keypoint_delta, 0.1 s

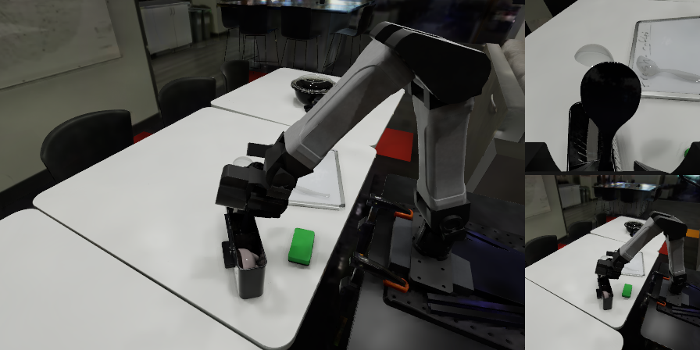R -14 451 494, -15 54 83, 98 18 6, 42. Camera 591, 0 58 81, 100 -1 0

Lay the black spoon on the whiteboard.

R490501509498485510506493506
